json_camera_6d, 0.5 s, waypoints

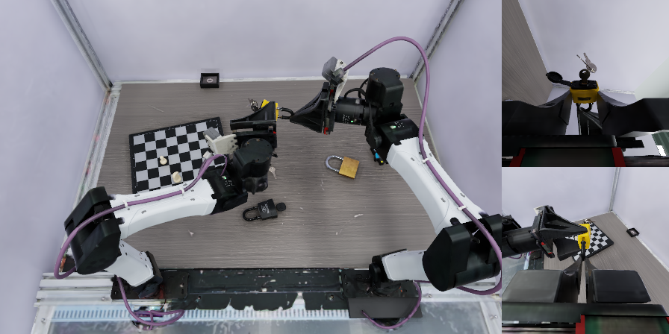R 104 -118 780, -95 -16 26, 28 -78 56, 7. L 43 -125 790, 0 -84 55, -10 -55 -83, 44. Camera 953, -3 -49 -87
{"right": {"position": [0.104, -0.118, 0.780], "rotation": [-0.112, -0.604, -0.789, 0.283, -0.781, 0.557], "gripper": 0.007}, "left": {"position": [0.043, -0.125, 0.790], "rotation": [-0.995, 0.053, 0.085, -0.100, -0.547, -0.831], "gripper": 0.044}}

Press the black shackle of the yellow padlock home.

{"right": {"position": [0.101, -0.122, 0.778], "rotation": [-0.117, -0.597, -0.793, 0.295, -0.784, 0.546], "gripper": 0.000}, "left": {"position": [0.046, -0.124, 0.789], "rotation": [-0.995, 0.036, 0.097, -0.101, -0.549, -0.830], "gripper": 0.000}}
